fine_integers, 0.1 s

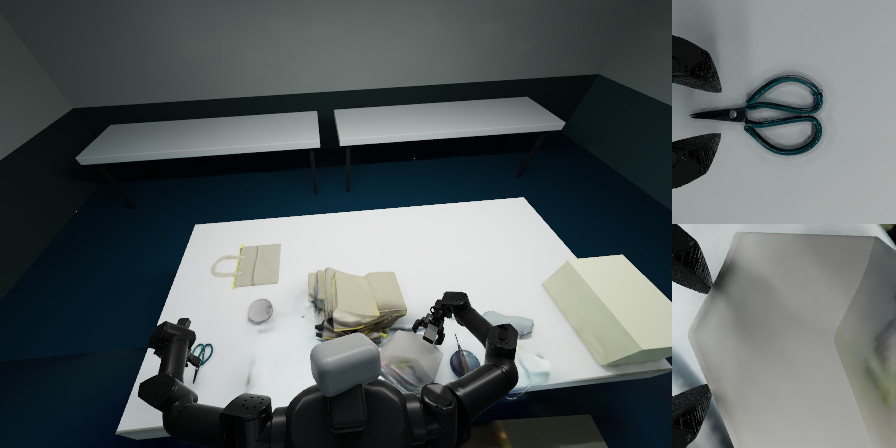R 345 -422 19, -13 11 -99, 61 79 1, 87. L 319 675 62, -5 1 -100, -7 -100 -1, 42. Camera -70 12 1349, 68 -4 -73, -9 -100 -3
34472,-42169,1928,-9630,-28195,-925,8693,31910,67491,6181,-31324,1051,717,4163

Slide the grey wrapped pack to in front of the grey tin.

33007,-41880,1820,-10168,-27725,-996,8842,31925,67507,6182,-31317,1058,720,4174
